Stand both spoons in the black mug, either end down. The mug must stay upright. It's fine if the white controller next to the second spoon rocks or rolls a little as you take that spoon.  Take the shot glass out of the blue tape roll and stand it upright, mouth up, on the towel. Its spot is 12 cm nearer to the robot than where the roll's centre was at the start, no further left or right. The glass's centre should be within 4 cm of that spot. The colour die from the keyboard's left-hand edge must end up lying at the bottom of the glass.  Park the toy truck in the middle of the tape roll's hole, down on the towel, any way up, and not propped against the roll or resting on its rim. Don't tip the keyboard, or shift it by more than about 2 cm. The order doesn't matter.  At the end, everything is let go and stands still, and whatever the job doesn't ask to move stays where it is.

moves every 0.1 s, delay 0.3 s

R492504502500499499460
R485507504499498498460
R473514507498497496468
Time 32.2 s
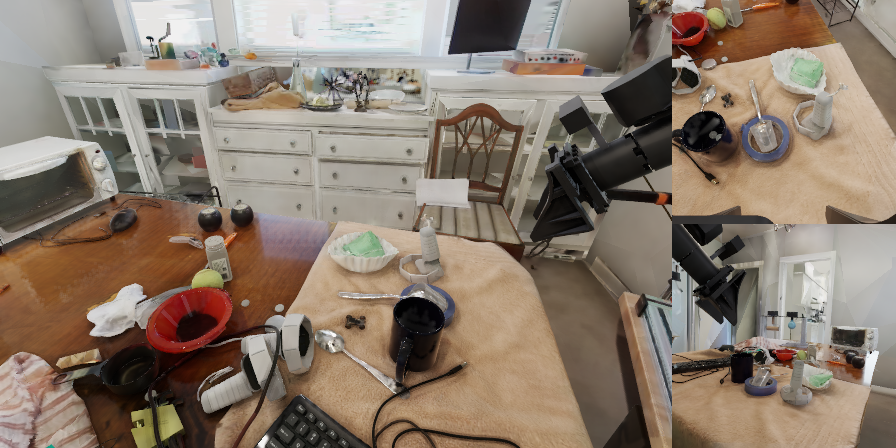C531 R584568361441571539553498585074

R463521509498495494489
R459524509497494493509
R459524509498494493500
R459522509498494494500
R459521509498493495500
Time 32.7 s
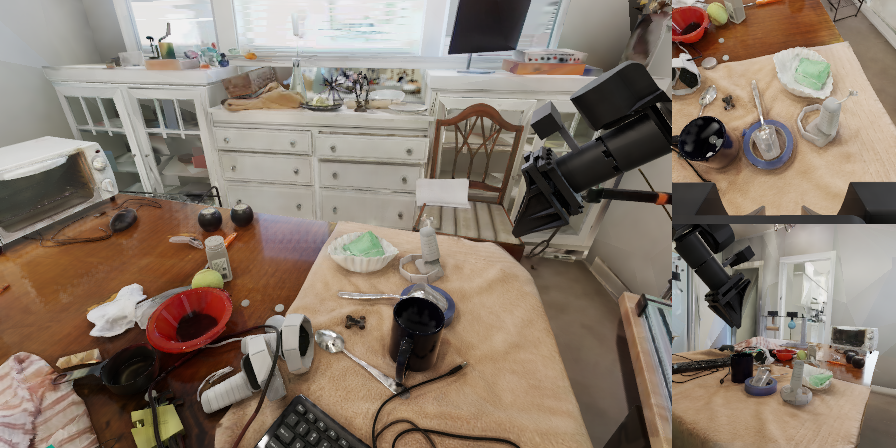C531 R575572364443575535550498587028

R459523509498493494500
R459525508498493493500
R460526506497493493500
R462528504496492492500
R465531503495492490500
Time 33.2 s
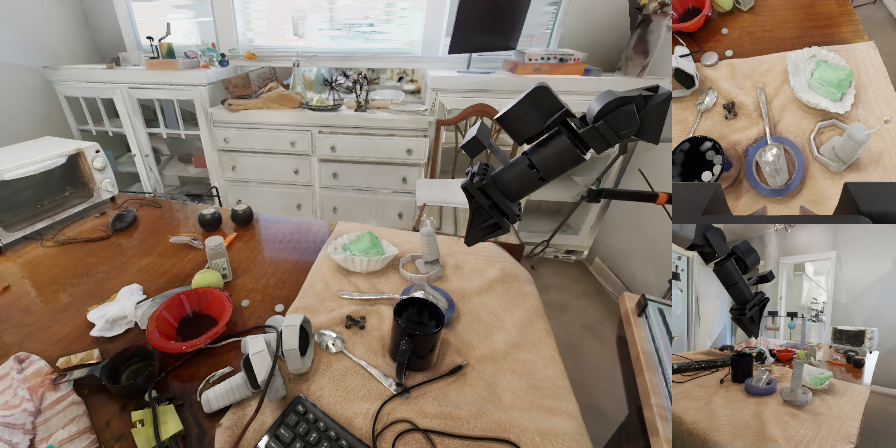C531 R558579369446579530544496590028

R467533503495493489500
R470538501495492488500
R475543499494492487500
R480544497494492487500
R490537495494494488500
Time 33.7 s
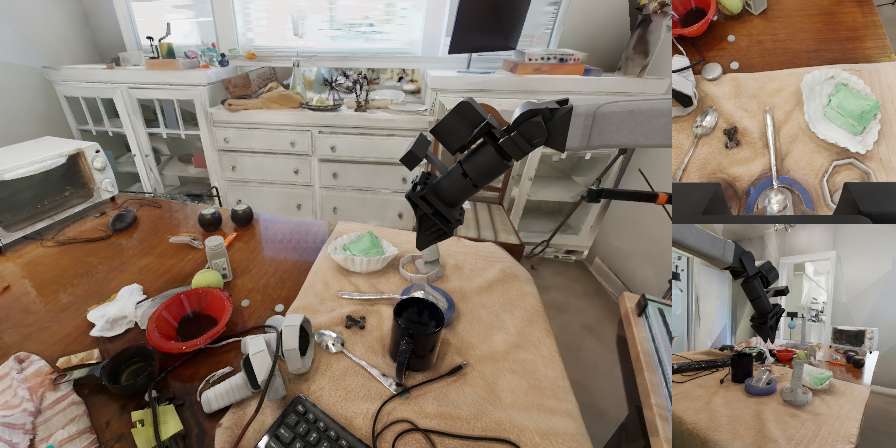C531 R540585375447581525537496593028

R496535494495495489500
R499532493495495490500
R497531494495495491500
R497532494495495491500
R500532493495496491500
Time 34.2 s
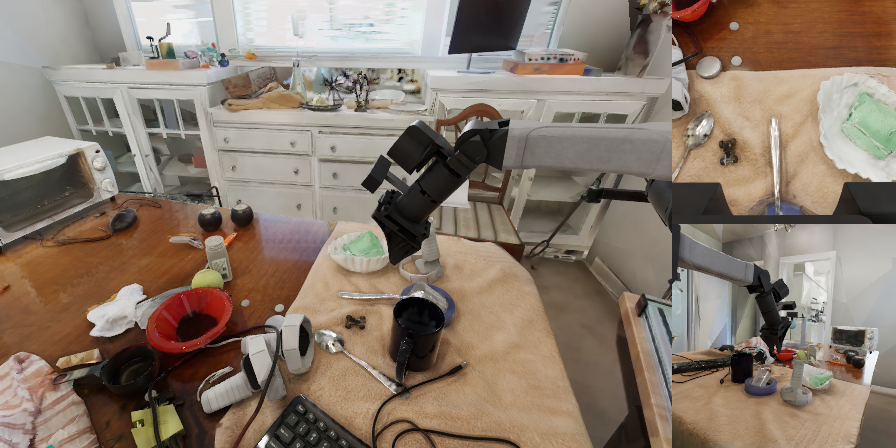C531 R532594377452586520532496595028

R502531492496496491500
R502528492496496491500
R501525492496496492500
R501525493496496493500
R503526492496497492500
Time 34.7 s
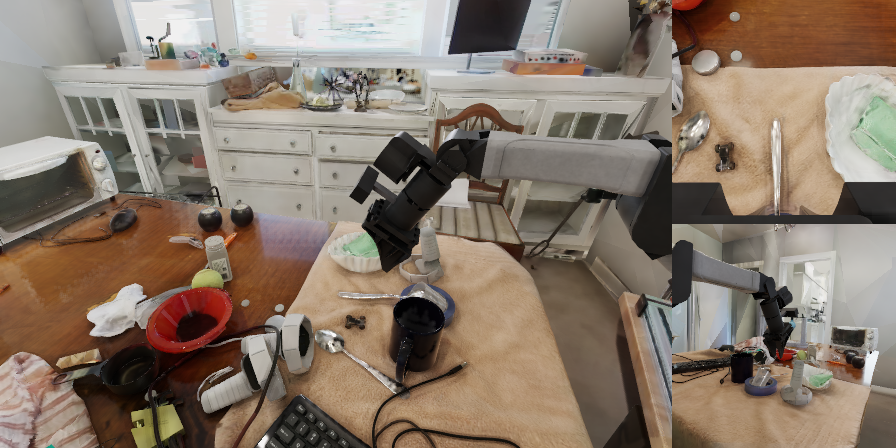C531 R529599377455588517529496596028

R505525492496497492500
R505523492496498493500
R507521492496498493500
R506519492497498494500
R506519493497498494500
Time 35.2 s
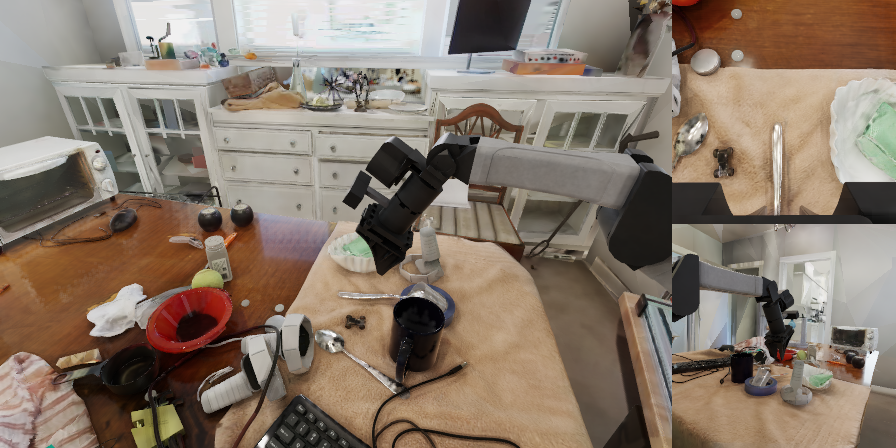C531 R527601378456588516527496596028

R505519493497498495500
R505519493497499495500
R505516495497499495500
R504512496498499496500
R503506498
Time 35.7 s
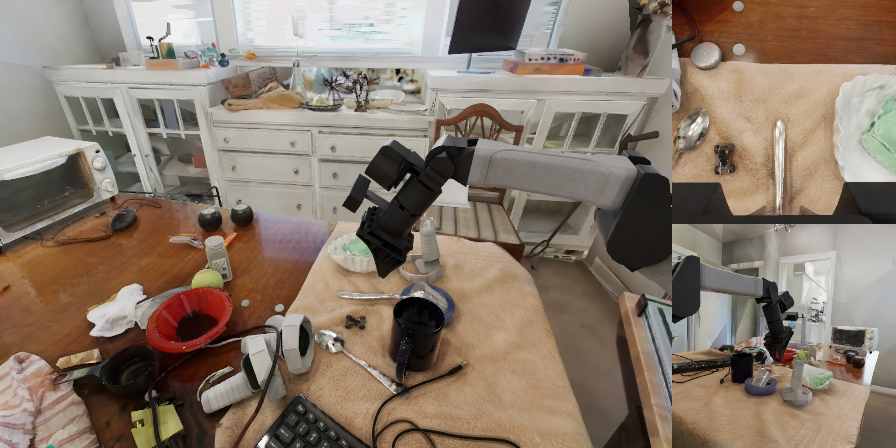C531 R527603377457589514526497597028

R500497501
R497490502501500503500
R496490502502500503500
R496490502502501503500
R496491502502501503500
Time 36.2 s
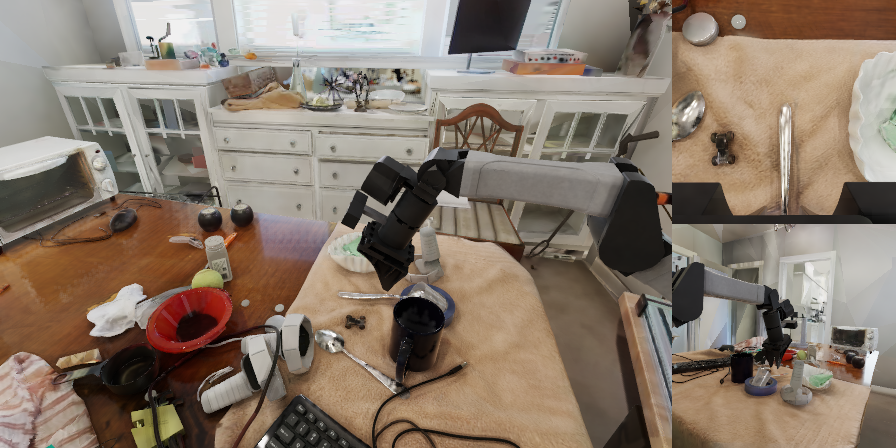C531 R529608375463592511525499597028

R497491503502501503500
R497491502502501503500
R498492502
R500493501
R500494501
R501497500
hold
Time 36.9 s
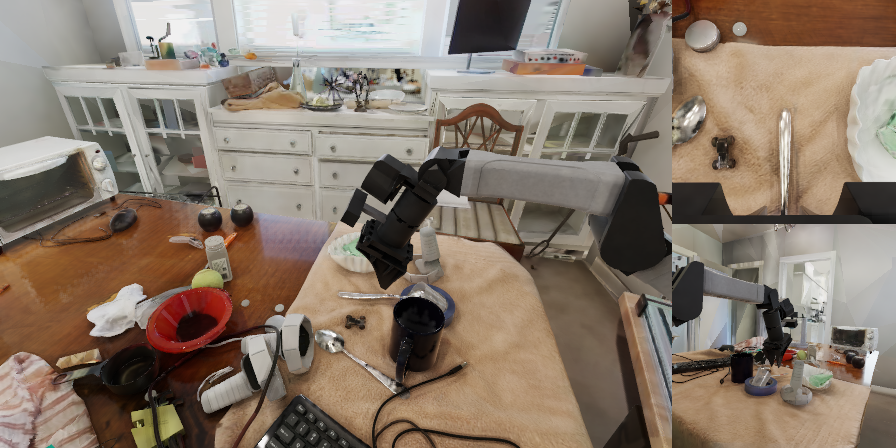C531 R528607376461591512525498597028

hold
hold
hold
hold
R499504501
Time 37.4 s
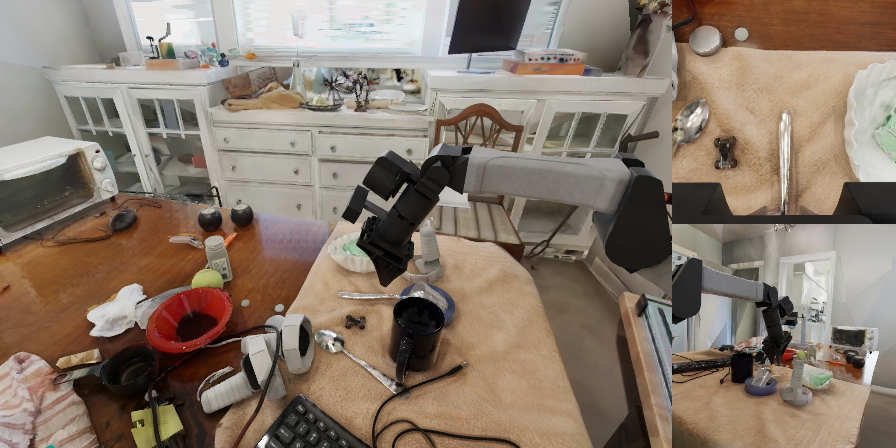C531 R528606376460591512525498597028

R498507501500500501500
R496515502
R495521503500500502500
R492518504501500503500
R492515504501500503500
R492508504501500503500
R493507504501500503500
R495508502
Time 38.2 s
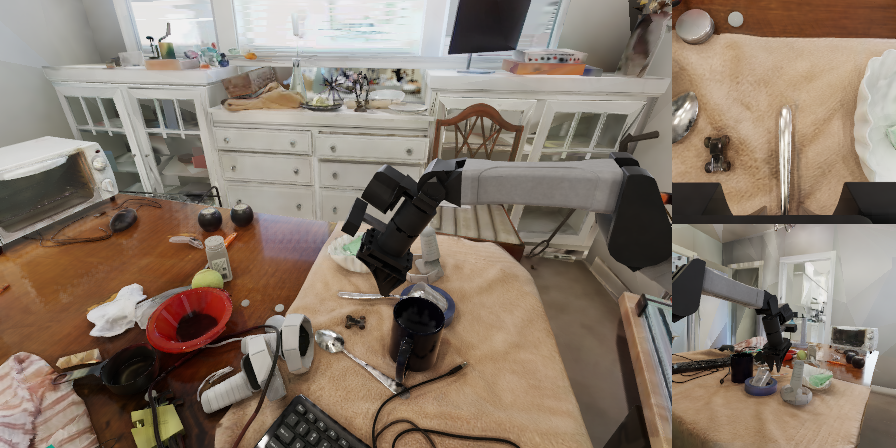C531 R528613375461591512525498597028

R499511501
R499510500499500499500
R500510500
R499509501
R499509501
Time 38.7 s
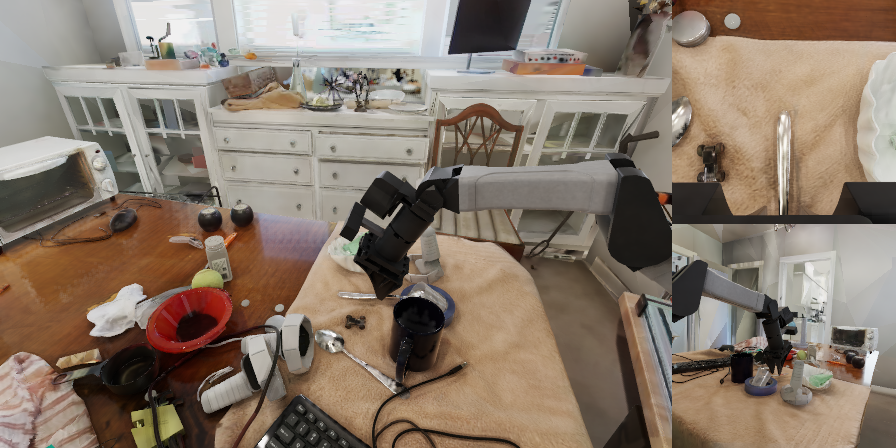C531 R527616376459591513525498597028

R500509500
R501509500
R501509500
R501508500
R501508500
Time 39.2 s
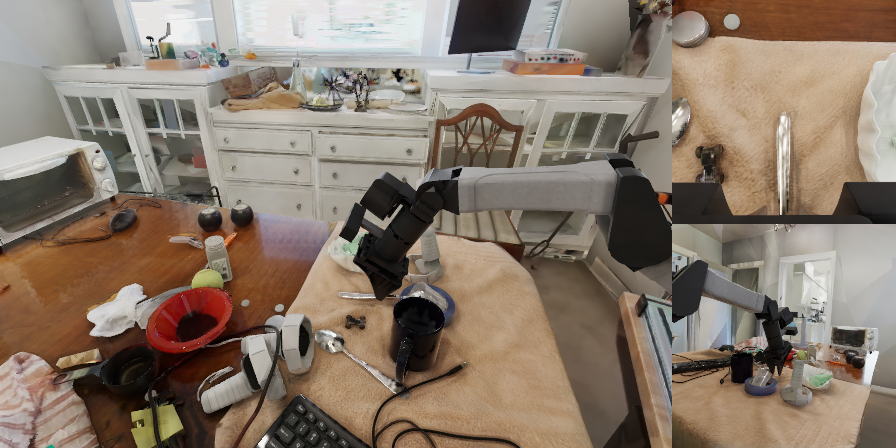C531 R527616376459590513525498597028

R501508500
R501508500
R501508500
R501508500
R501507500
R501507500
R501507500
R501507500
R501505500
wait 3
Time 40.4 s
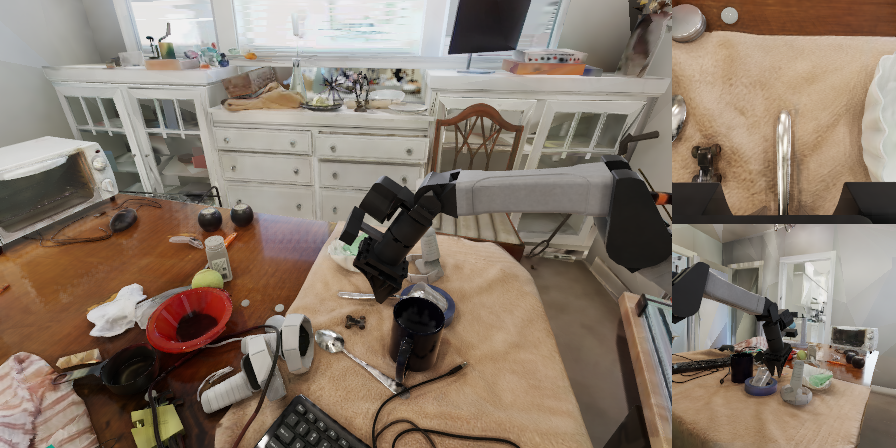C531 R527618376460591512525498597028

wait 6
R500499500500500500472
R500499500500500500472
R500498500500500500485
R500498500500500500495
R500499500500500500495
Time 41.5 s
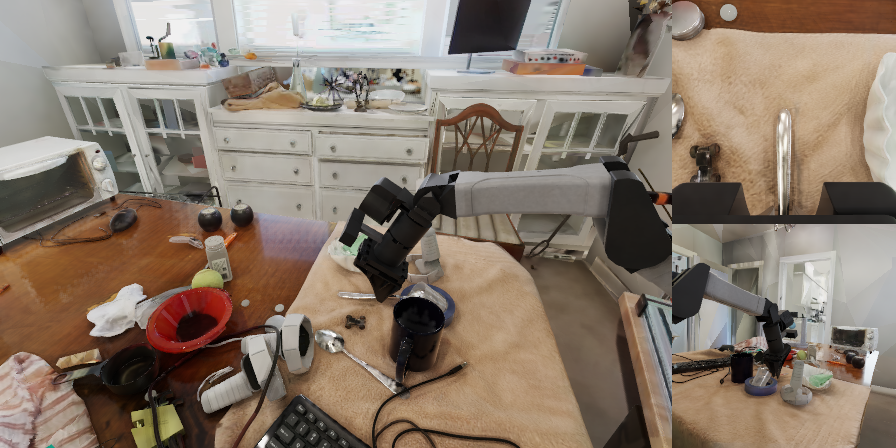C531 R527618376460591512525498597006

R500498500500500500495
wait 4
R497495500500500502495
R495491501501500504495
R490481502502500510495
R484471502504499515495
R478457501505497521495
R471444501505496526495
R467431498505493530495
R466422495506490532495
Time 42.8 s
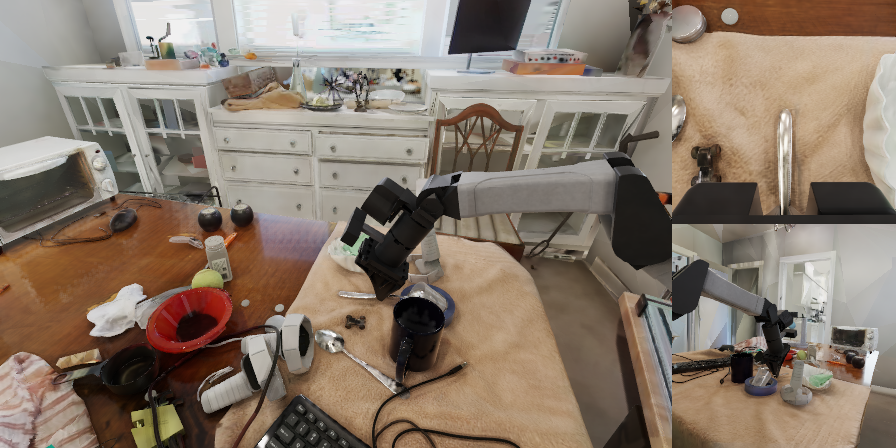C531 R526618376456589513525498597006

R472422485505486530495
R478426477504482528495
R487432468503479524495
R492438460503476522495
R496440454503474521495
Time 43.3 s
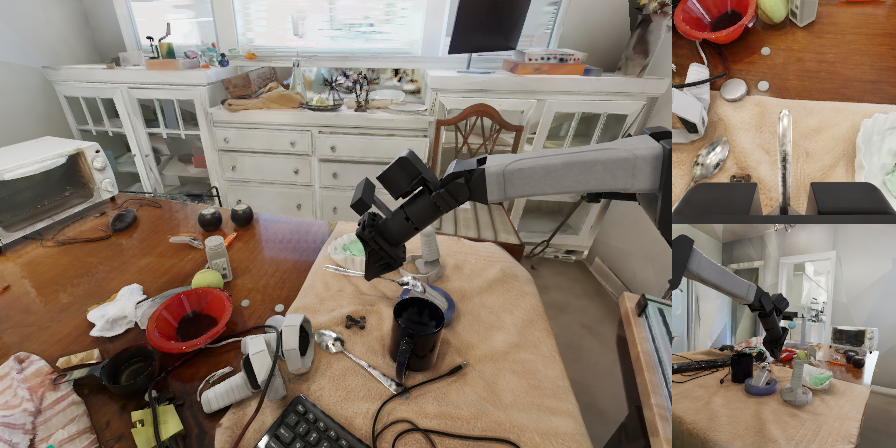C531 R518600373431572510516502599006

R497440450503473521495
R498439449503473521495
R499439450503473521495
R502443452503473520495
R505448453502473520495
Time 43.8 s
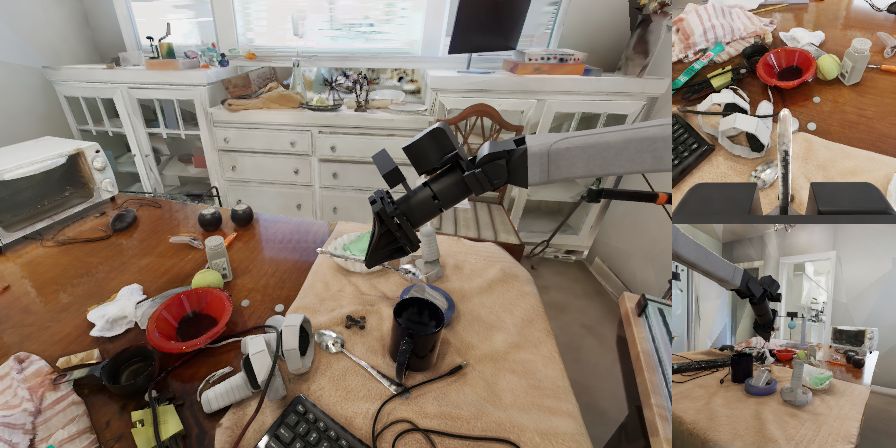C531 R517584360418557490490503599006

R510459456502473520495
R513467459502473520495
R516477463503473520495
R518481466503473521495
R519486471503474521495
